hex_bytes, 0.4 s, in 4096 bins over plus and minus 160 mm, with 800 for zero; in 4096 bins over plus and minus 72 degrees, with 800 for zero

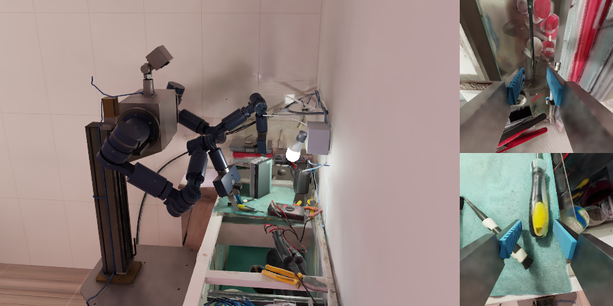R 36 821 1596, 38 92 -9, -36 6 -93, 43. L 180 769 2032, 10 96 27, 11 -28 95, 31. Camera 845, 0 34 94, 100 0 0

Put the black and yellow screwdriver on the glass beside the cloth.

80A8067CE800800800FFF800800800800800800A8F
